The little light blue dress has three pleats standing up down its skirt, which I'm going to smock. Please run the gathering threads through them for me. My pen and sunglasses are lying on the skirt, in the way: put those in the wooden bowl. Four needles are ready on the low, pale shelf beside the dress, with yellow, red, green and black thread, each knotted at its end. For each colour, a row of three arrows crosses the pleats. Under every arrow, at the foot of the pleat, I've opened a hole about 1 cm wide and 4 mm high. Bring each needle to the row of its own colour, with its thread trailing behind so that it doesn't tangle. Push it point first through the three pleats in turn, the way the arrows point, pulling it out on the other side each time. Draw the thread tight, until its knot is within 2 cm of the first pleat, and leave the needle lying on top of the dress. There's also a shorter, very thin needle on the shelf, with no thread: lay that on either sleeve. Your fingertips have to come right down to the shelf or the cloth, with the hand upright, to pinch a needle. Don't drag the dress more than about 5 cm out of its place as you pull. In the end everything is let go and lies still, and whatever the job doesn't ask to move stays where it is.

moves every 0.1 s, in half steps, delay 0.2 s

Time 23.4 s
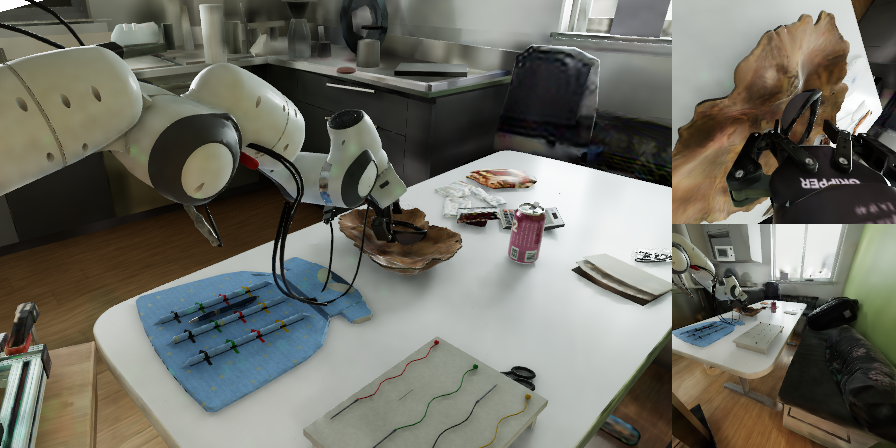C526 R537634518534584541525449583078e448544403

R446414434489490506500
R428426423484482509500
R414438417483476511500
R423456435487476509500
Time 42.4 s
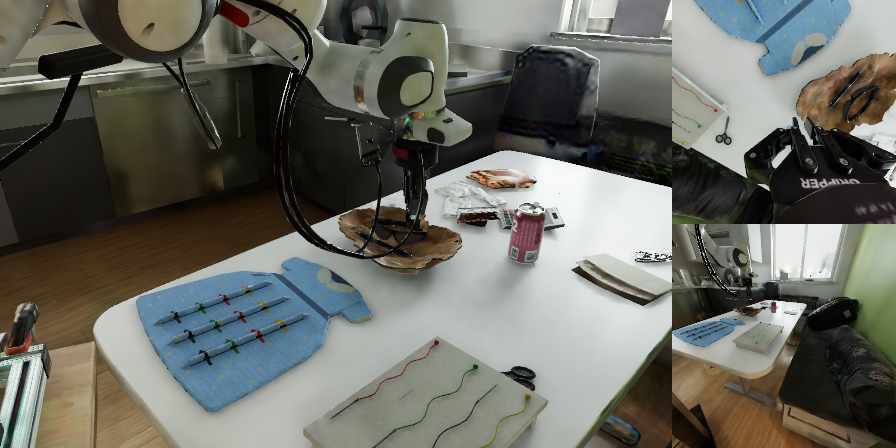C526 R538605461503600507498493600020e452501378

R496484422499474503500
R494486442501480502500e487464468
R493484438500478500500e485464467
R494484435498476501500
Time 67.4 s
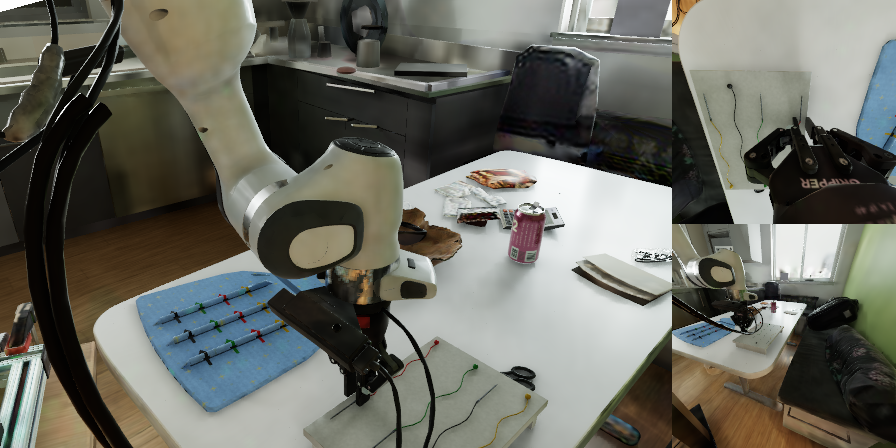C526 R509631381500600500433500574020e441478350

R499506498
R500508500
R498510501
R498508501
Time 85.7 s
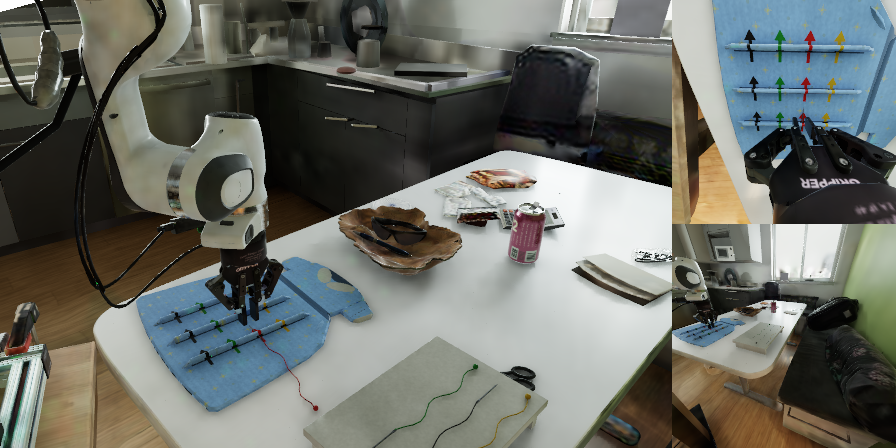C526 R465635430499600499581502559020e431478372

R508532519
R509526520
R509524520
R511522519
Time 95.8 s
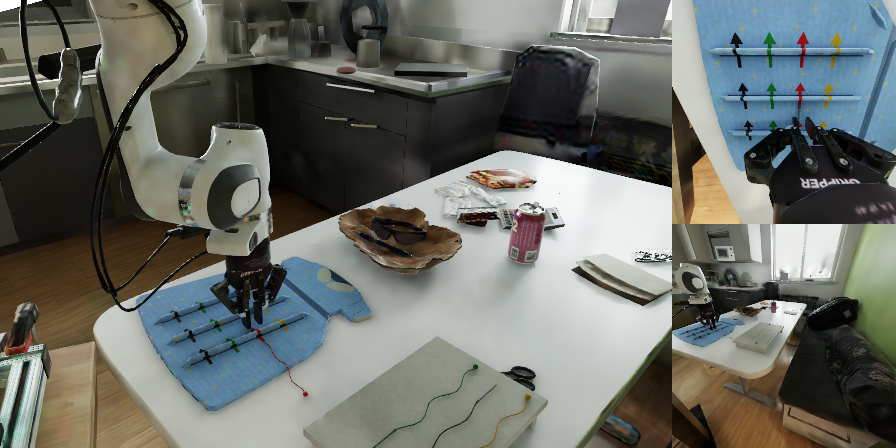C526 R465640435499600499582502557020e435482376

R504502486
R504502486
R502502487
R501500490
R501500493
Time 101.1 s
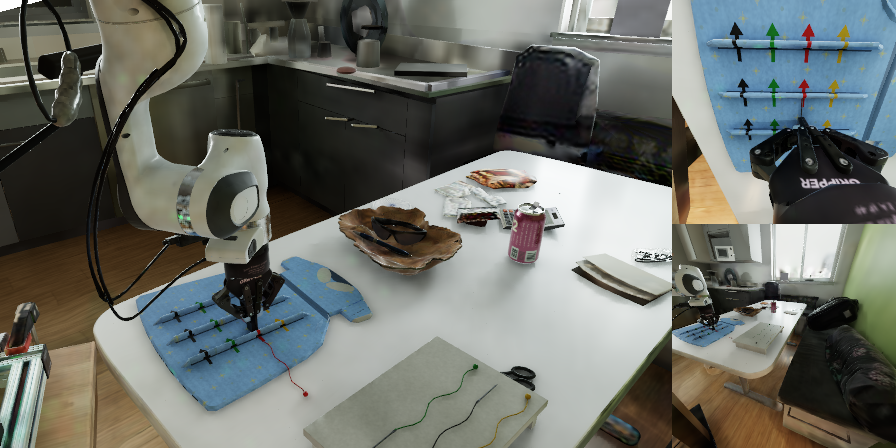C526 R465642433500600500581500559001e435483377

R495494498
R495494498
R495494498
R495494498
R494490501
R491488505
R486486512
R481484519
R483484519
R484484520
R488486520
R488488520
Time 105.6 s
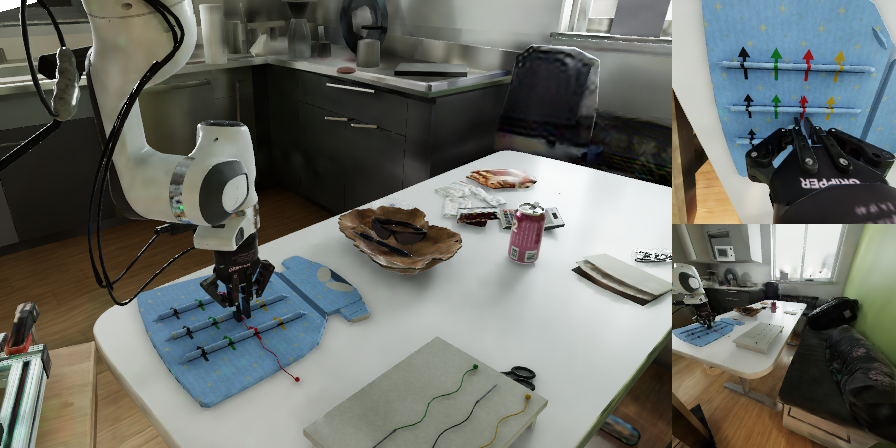C526 R460640439500600500582500558012e432482379

R495468503498502501510
R494466506
R478478523
R470490537
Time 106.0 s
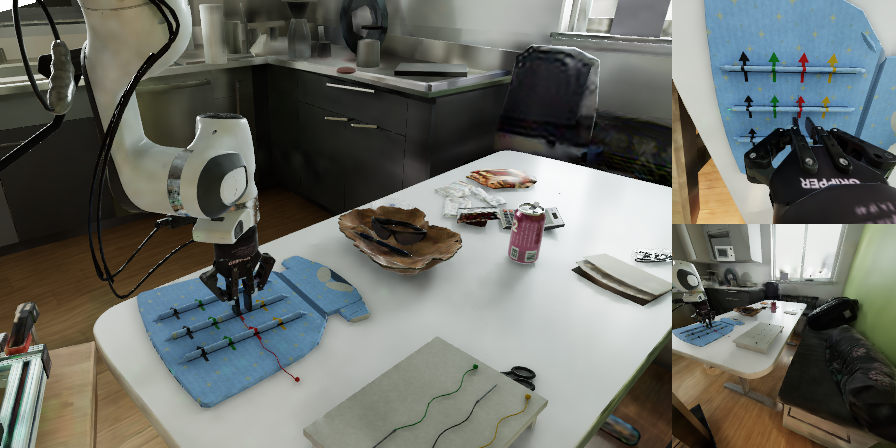C526 R460637440500600501582500557020e431481378

R464500542
R471506539
R480512534
R487518530
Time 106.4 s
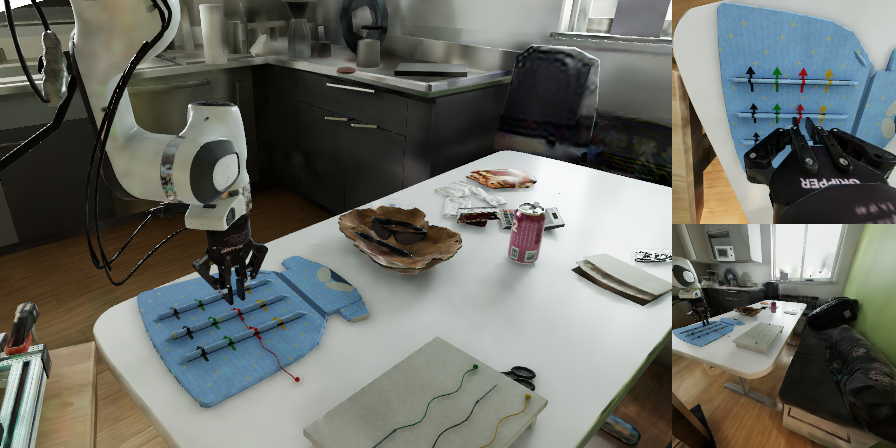C526 R456634444500600500582500557020e428479377

R495524521
R502532512
R505532509
R508536507
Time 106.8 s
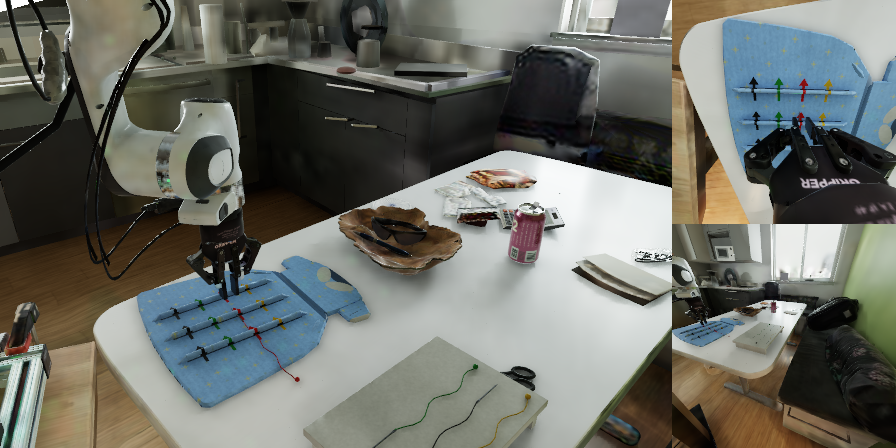C526 R453633447500600500582499557020e427479379

R507540510
R508538511
R508540514
R509542516
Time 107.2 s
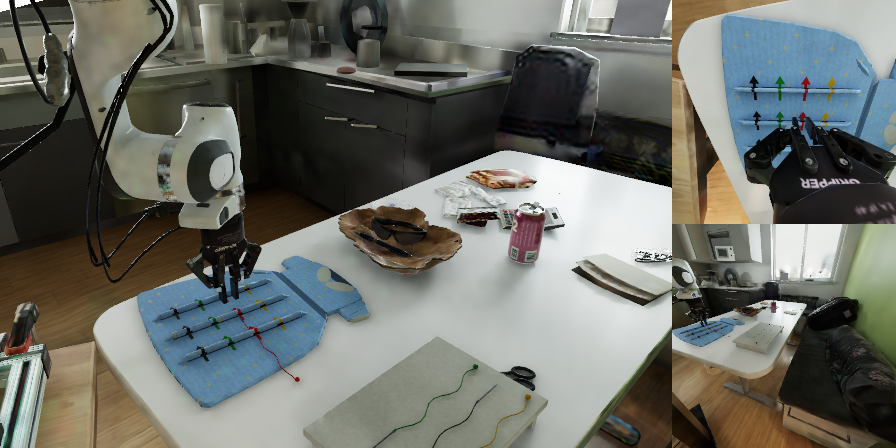C526 R453635446500600499582501557020e428480379

R509538516
R509534516
R509528516
R509526516
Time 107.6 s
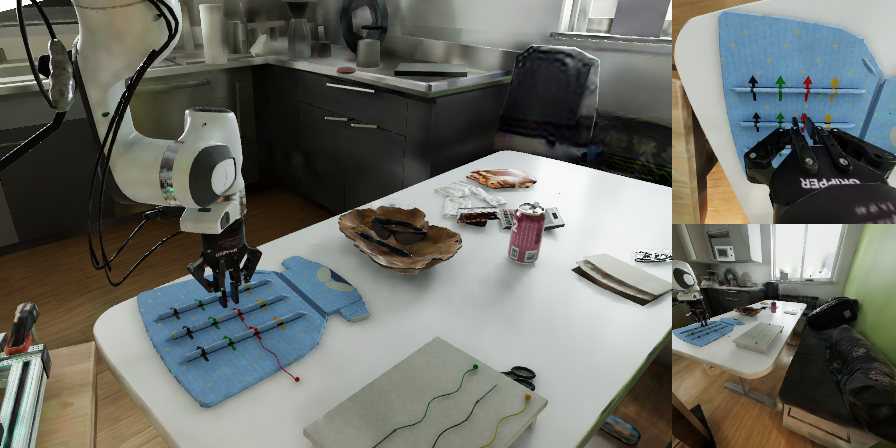C526 R453637446499600499583502556020e429481381

R508522514
R503516510
R503508505
hold
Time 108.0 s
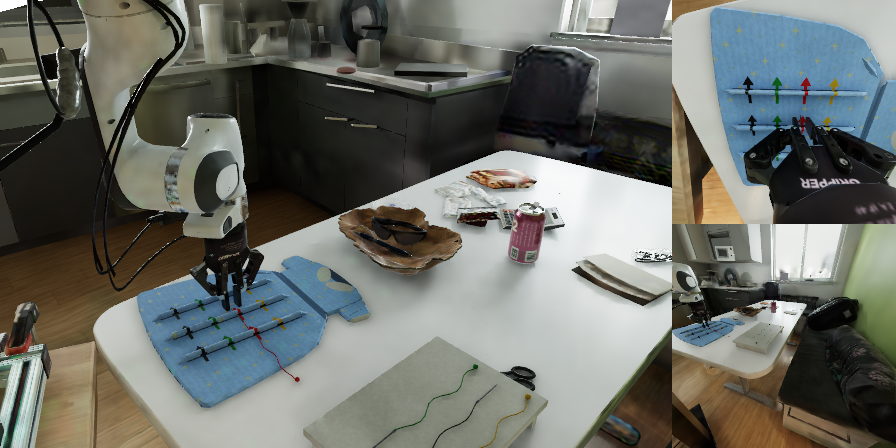C526 R454640447499600499582501557020e430483382

hold
R499494498
R499496498
R499496498
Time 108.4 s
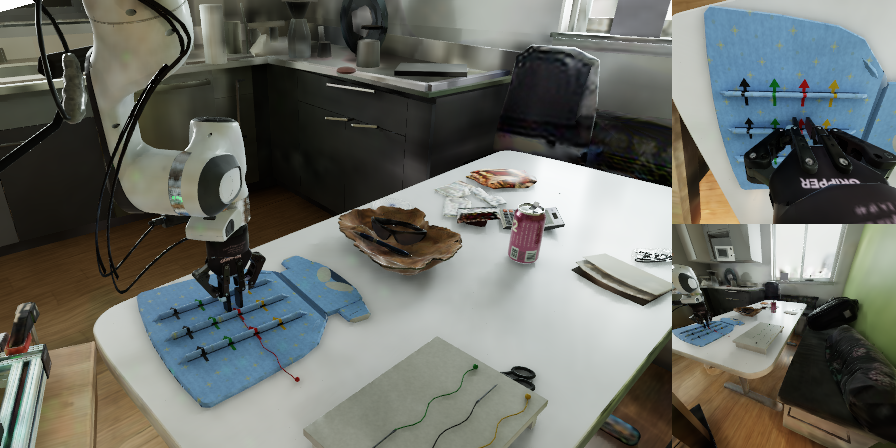C526 R454641448499600500582501557020e431484383

R499496498
R499496498
R499496498
R499496498
R499496498
R499496498
R499496498
R498496496
R498496496
R498498496
R497498495
R497500495
R498500496
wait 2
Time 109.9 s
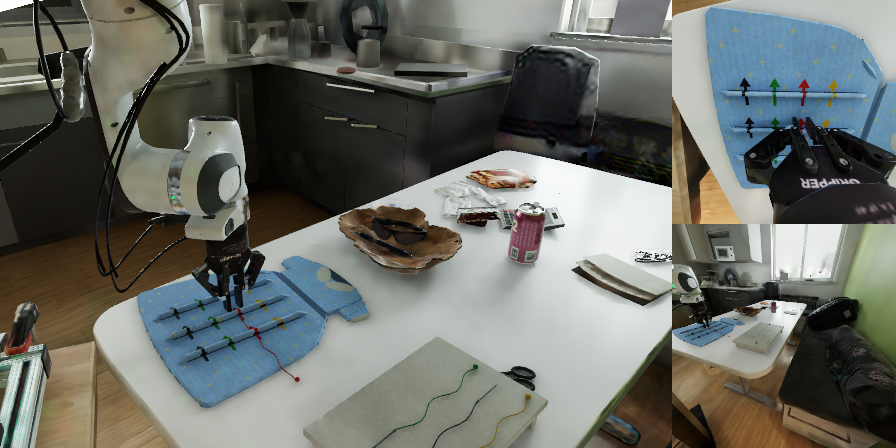C526 R454641448500600499582501557020e431484383

hold
R500506500
R498512501
R498512501
R498512501
R501510502
R502510504
R504510503
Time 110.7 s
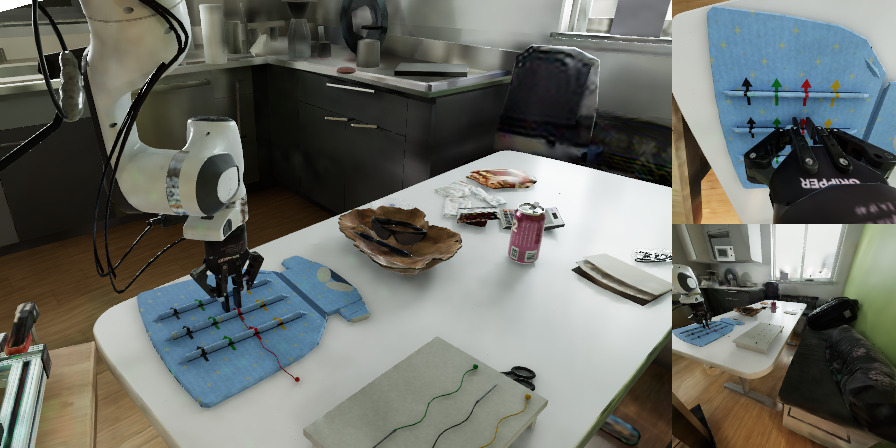C526 R454641448500600499582501557020e431484383

R504510503
R502510504
R500508504
R500508504
R500506504
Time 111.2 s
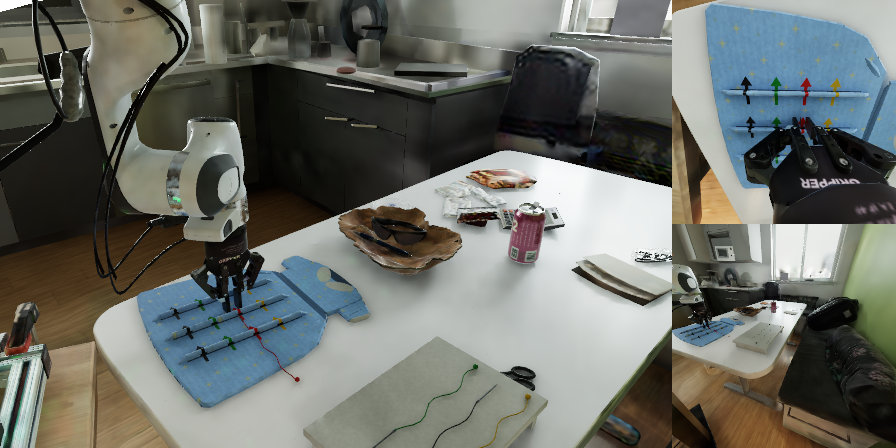C526 R454641447500600499582501557020e431484383

R502504504
R503502505
R503502505
R503502505
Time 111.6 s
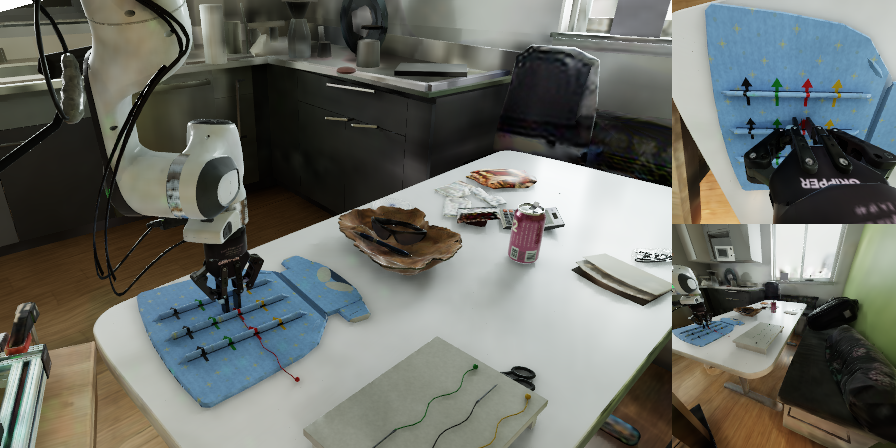C526 R454642447500600499582501557020e431485384

R502500504
R501500502500502500480
R500500500500502500480
R500500500500502500483
R499500498500500500493
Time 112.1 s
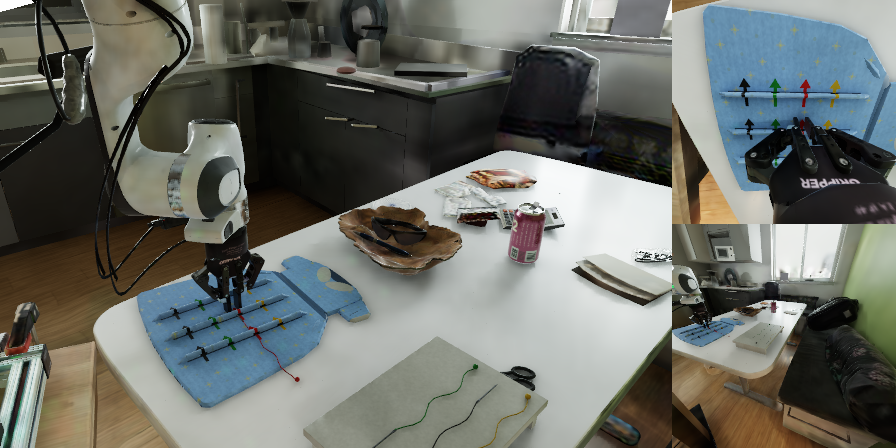C526 R454642448500600500582500557012e431485384

R498494496
R499494498
R498494496
R499494498
R499494498
R499494498
R498494496
R495492498
R490490499
R489490508
R485490519
R487490518
R485492519
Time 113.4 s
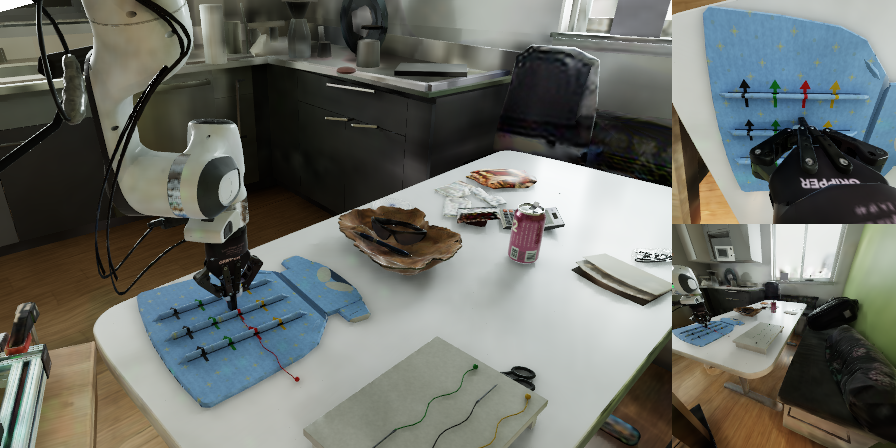C526 R454642449500600500582500557001e431485384

R486494517
R486496517
R487496518
R487496518
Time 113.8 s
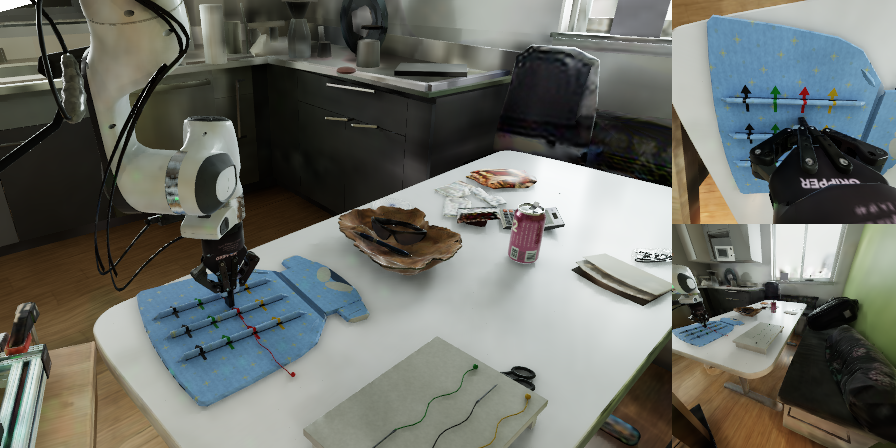C526 R452641451500600501582500557001e430485385

R487498518
R488498516
R491498512
R494498506
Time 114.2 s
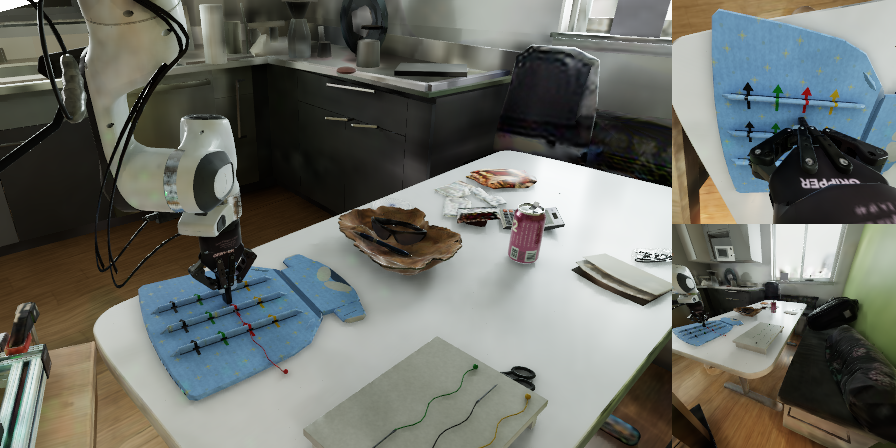C526 R450641454500600501582499557001e430485386

R496498502
R496496502
R498496501
R496496502
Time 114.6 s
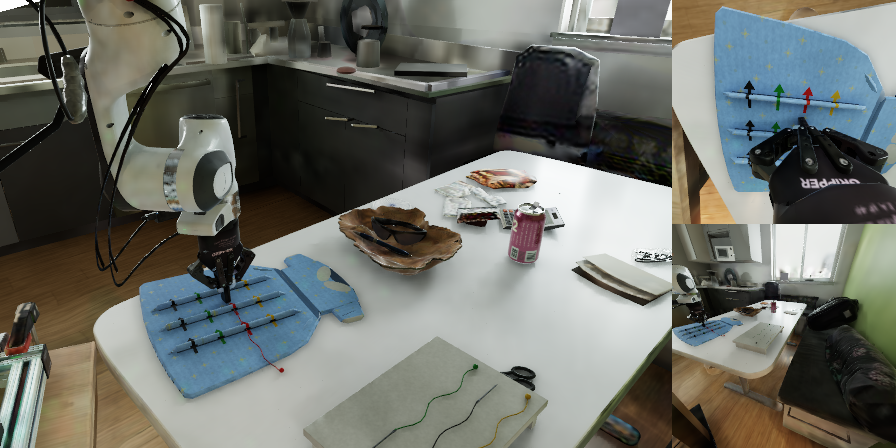C526 R450641455500600501582499557001e429485387

hold
hold
hold
hold
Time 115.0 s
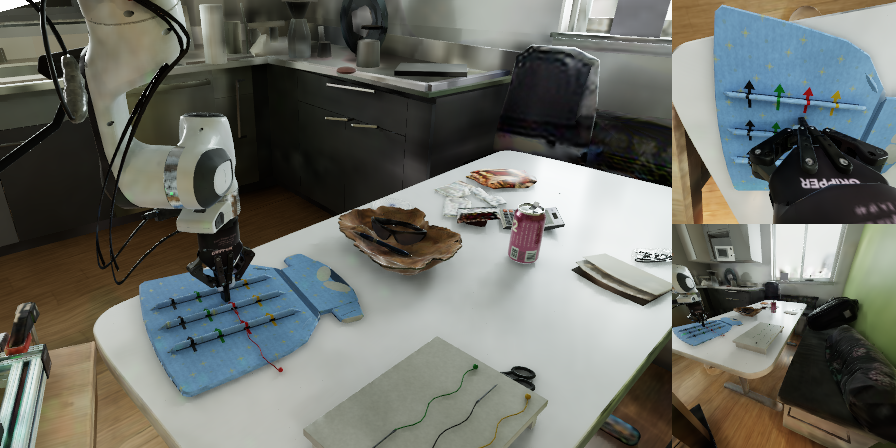C526 R449641455500600500582500557001e429485387

hold
R503498494
R505496488
R509496479
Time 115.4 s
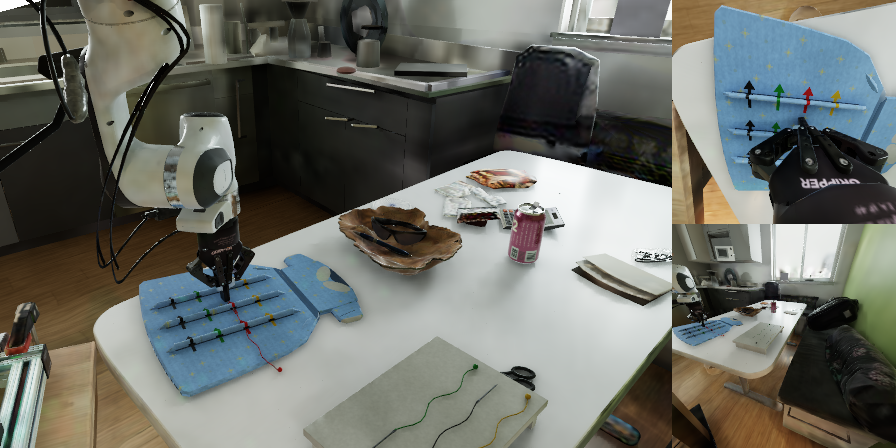C526 R449641455500600500583500556001e429485387

R512496471
R513496466
R511496462
R507494471
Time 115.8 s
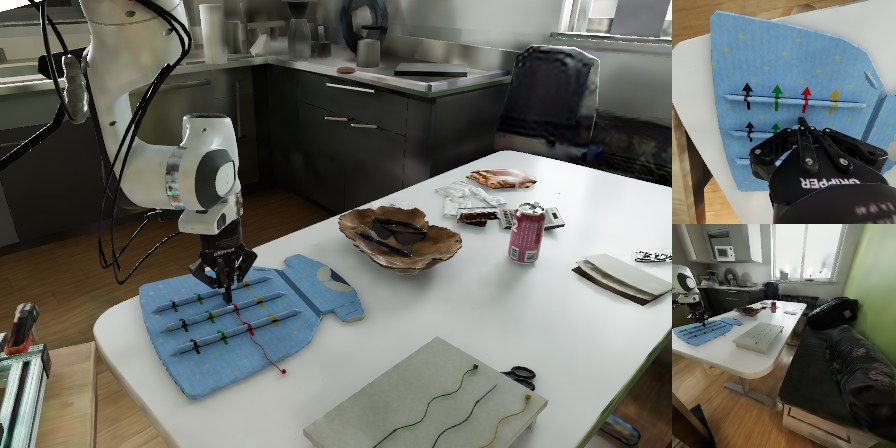C526 R451641453500600499584501555001e430485386

R504492470
R505490472504494498500
R504490470504494498499
R506490469504494498500
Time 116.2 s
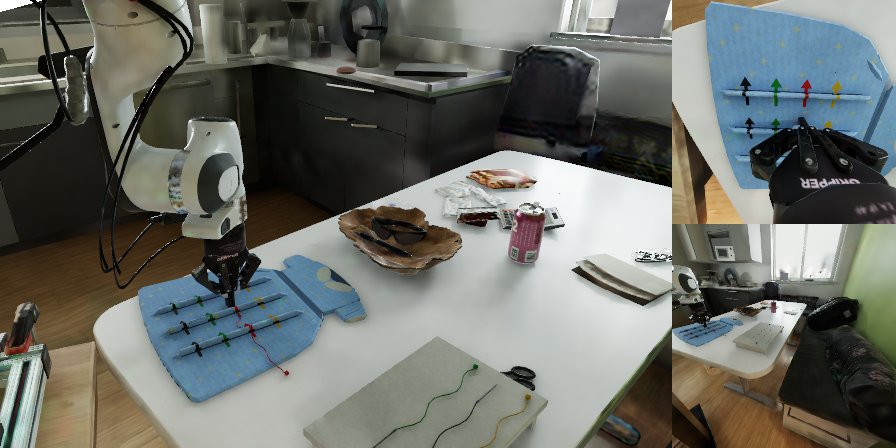C526 R453642450499600498584502554001e431485385

R506490469504494498499
R508490468504494498499
R507490471504494498499
R504490475504494498499
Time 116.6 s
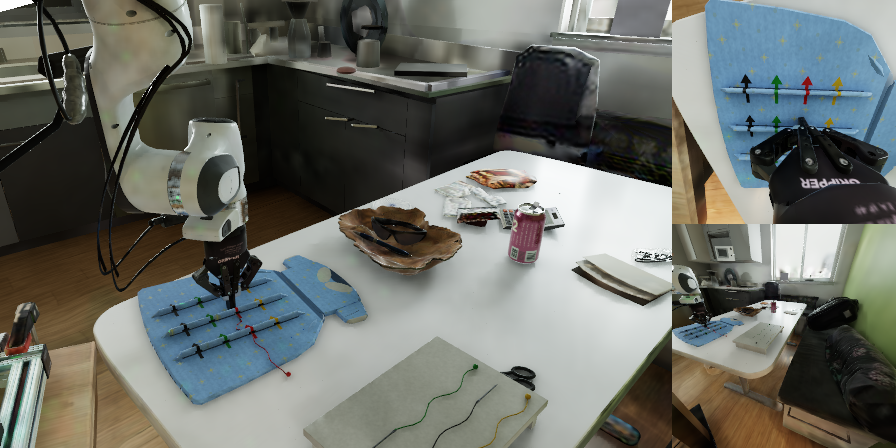C526 R453642448499600498584502554001e431485384

R503490480504494498499
R499490482504494498499
R500492484504494498499
R500492484504494498499
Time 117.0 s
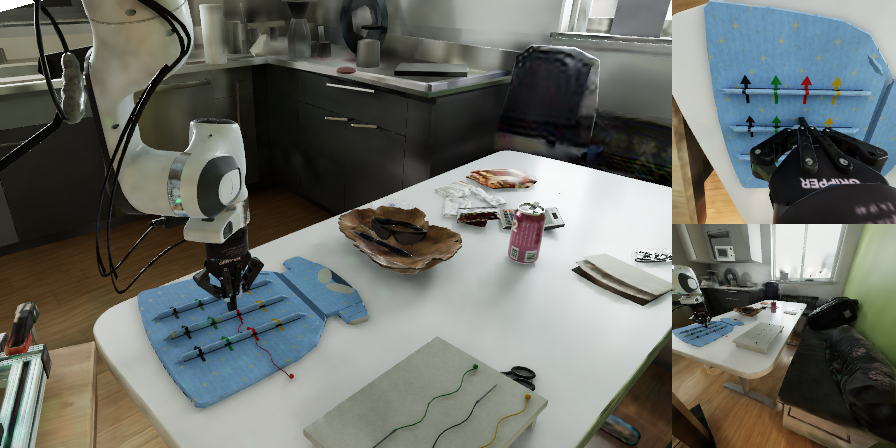C526 R454642447499600498584502554001e431484383

R499492485
R500494488
R503494496
R504494503
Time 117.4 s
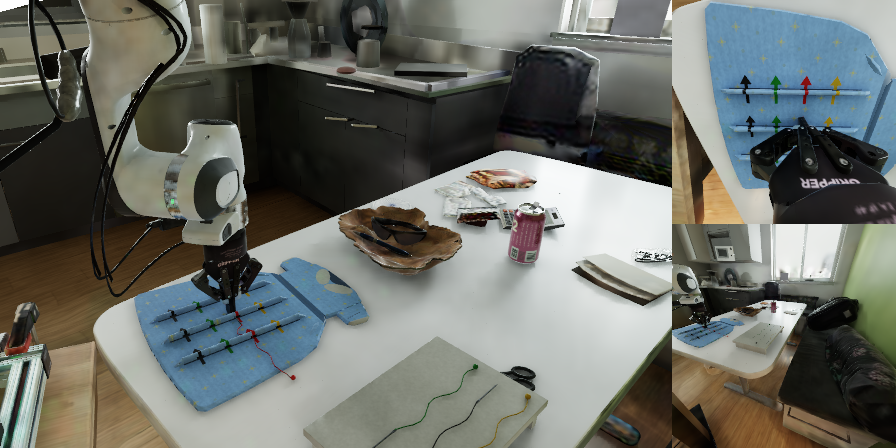C526 R454641445499600499583501556001e431483382

R505498504
R503500505
R502502504
R502502504
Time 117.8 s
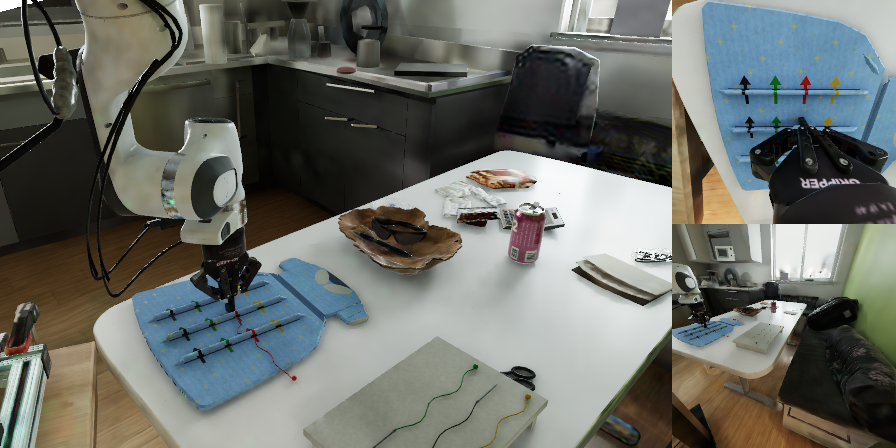C526 R454640444499600500582501557001e430483381

R502502504
R502502504
R500502504
R500502504
R500502504
R502502504
R502502504
hold
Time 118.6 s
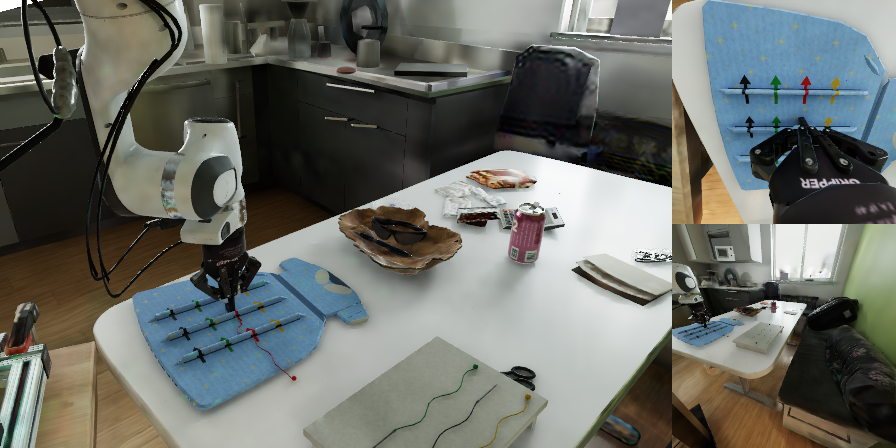C526 R454640444500600500582500557001e430482382

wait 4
R500508500
R501512502498504501499
R502514504
R501514506
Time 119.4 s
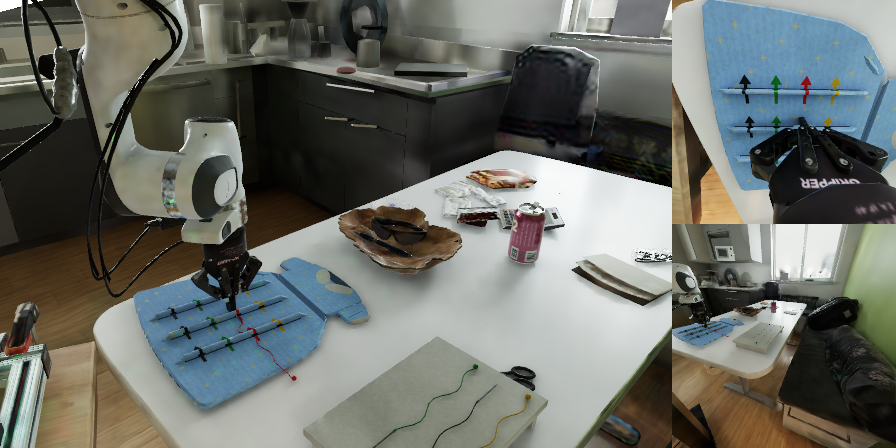C526 R454640445500600500582500557001e430483382

R500512504
R500510504
R499508503
R498508501
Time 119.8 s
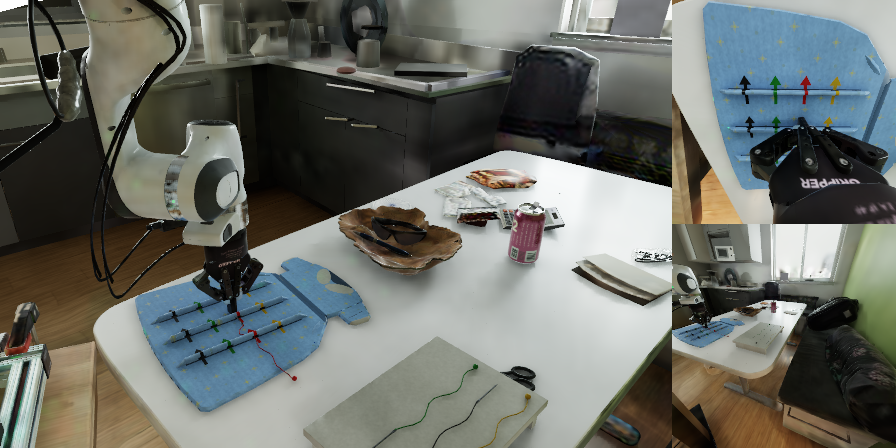C526 R455641445500600500583500556001e431484383

R497508499
R497508499
R497506499
R497504499
R497504499
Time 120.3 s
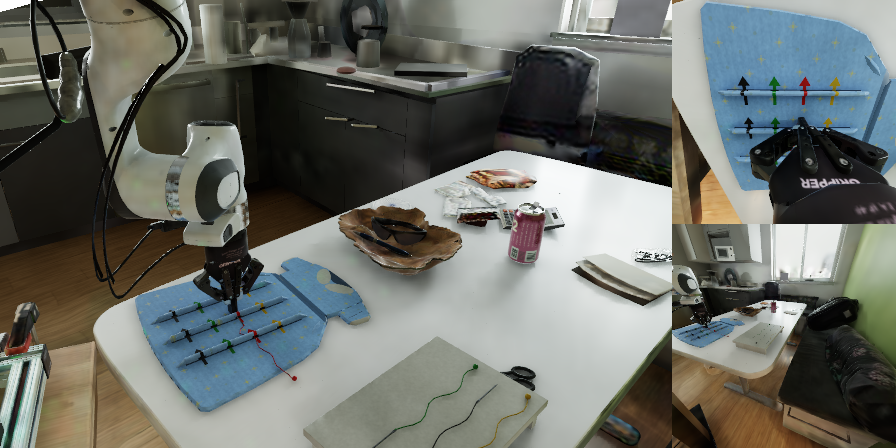C526 R455642445500600500583500556001e431484383

R497504499
R497504499
R496504502
R497502504
R492502511
R490504519
R486504524
R482504526
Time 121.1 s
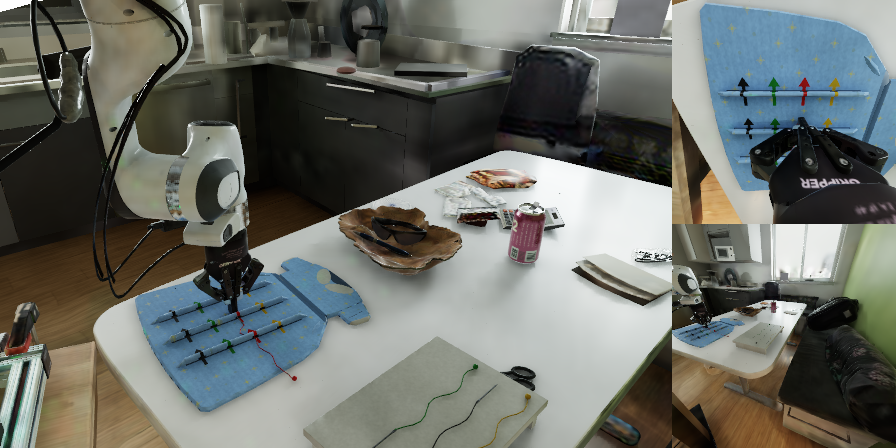C526 R455642446500600500583500556001e431484383

R481504524
R482504521
R485504518
R485504518
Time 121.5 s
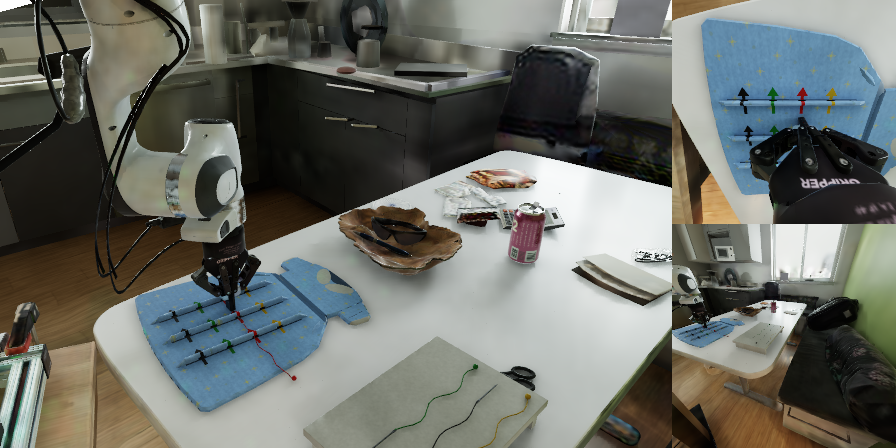C526 R453642449500600500583500556001e430485385

R485504518
R485504518
R486504512
R489504508
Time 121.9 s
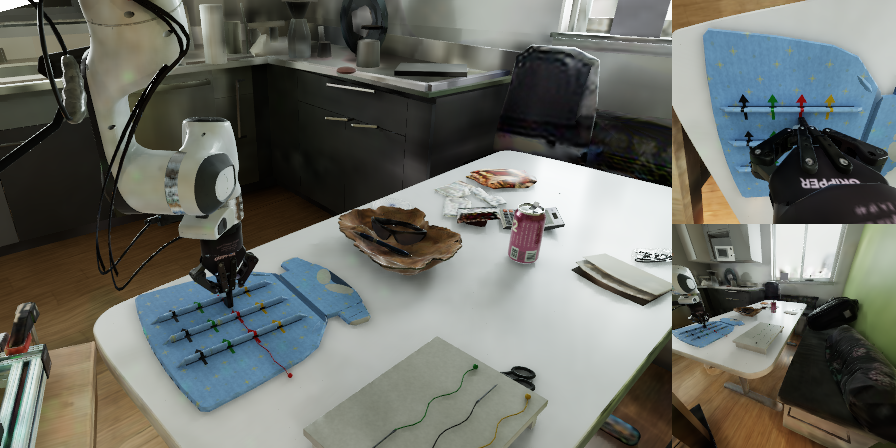C526 R451642452500600500583500556001e430485386

R491504505
R492504502
R492504502
R492504502
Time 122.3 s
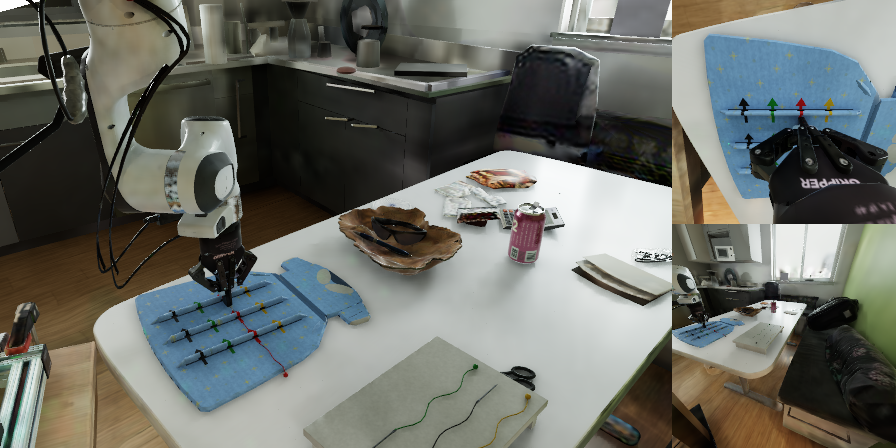C526 R451642453501600500583500556001e429485386

R492504502
R492504502
R492504502
R492504502
R492504502
R492504502
R492504502
R492504502
R492504502
R492504502
R492504502
R492504502
R492504502
R492504502
R496500500501498502514
R499496498
R499494498501498502506
R497490495
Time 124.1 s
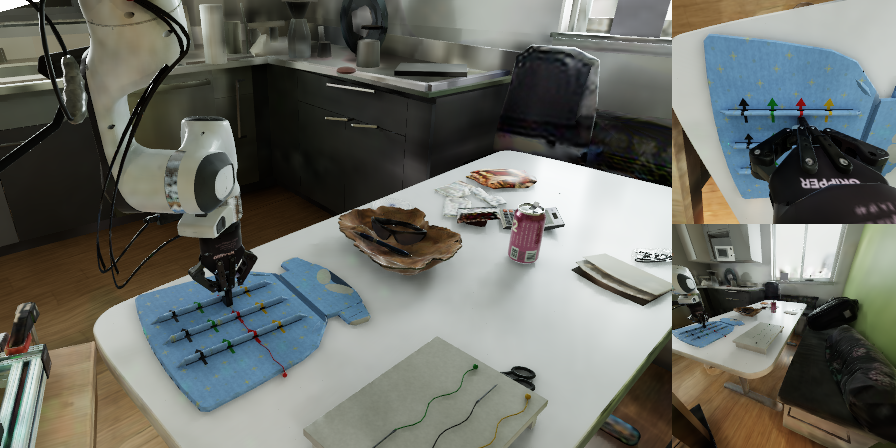C526 R451642453501600500583500556008e429485386

R499482494499498503505
R501472490499498503511
R508472477499498503510
R513470470
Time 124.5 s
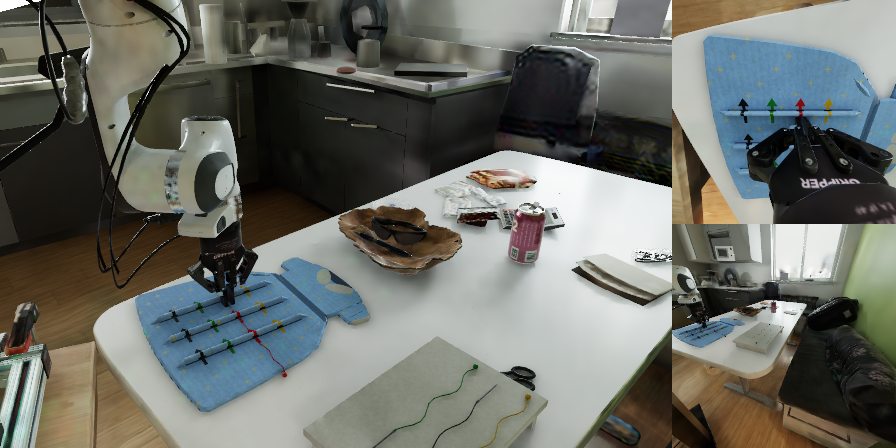C526 R451642453500600500583500556015e430485386

R517470464
R512470464
R507472467
R504474470
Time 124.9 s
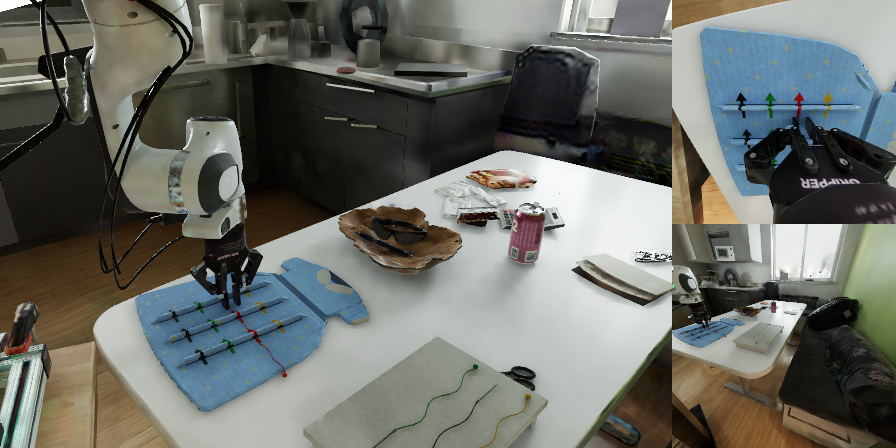C526 R453642451500600499583501555021e431485385

R504478473
R501482477
R500488479
R500490479
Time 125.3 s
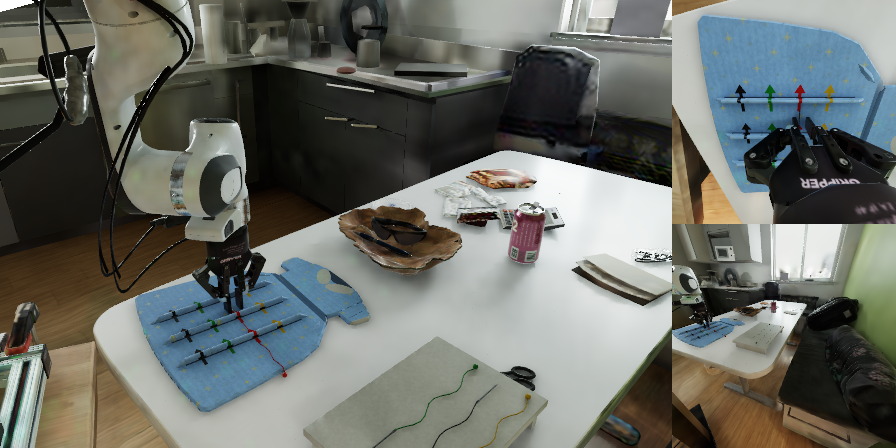C526 R454642449500600499583501555021e431485384

R501490481
R501490481
R501490481
R501490481
R501490481
R499490482
R499490485
R498490492
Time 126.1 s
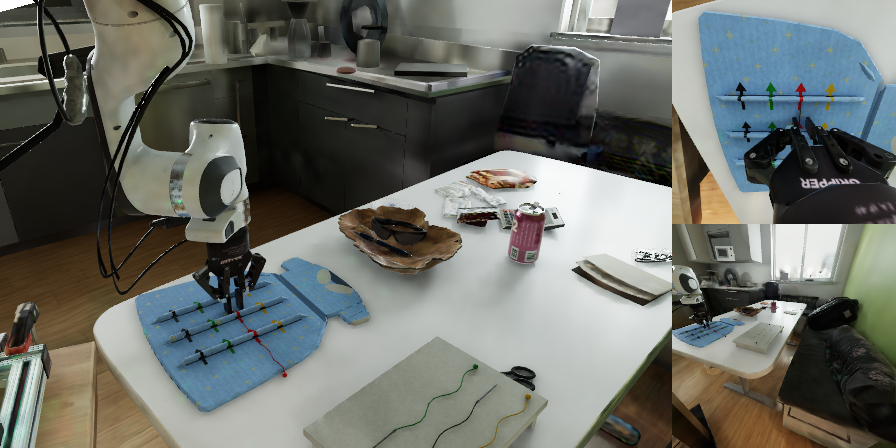C526 R455642447499600499583501556021e431485384

R498490501
R499490507
R500492509
R499496510
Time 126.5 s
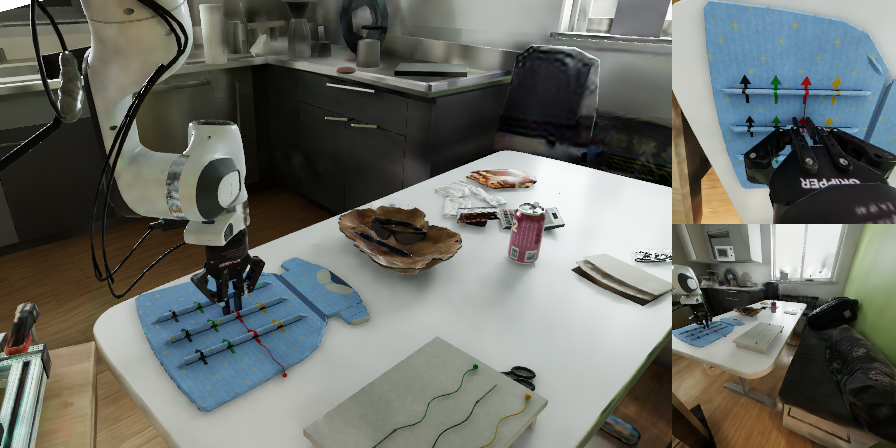C526 R455641445499600499582501557021e431484382

R497498506
R496500505
R496502505
R497502504
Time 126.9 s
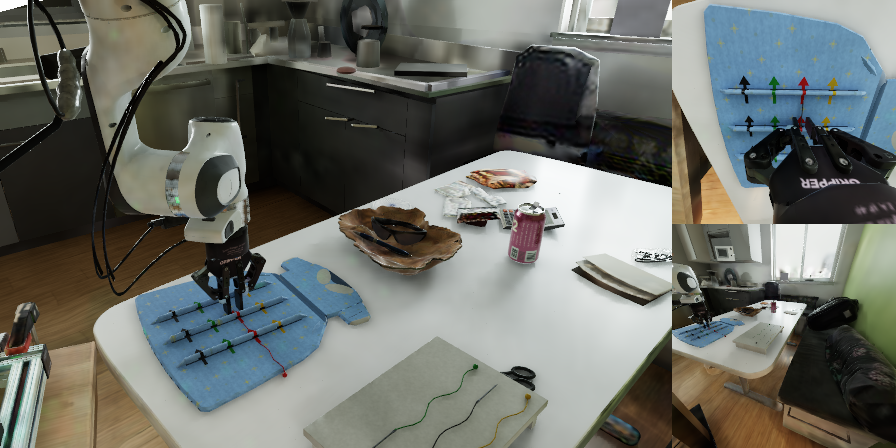C526 R455640446500600500583501556021e431483382

hold
hold
hold
hold
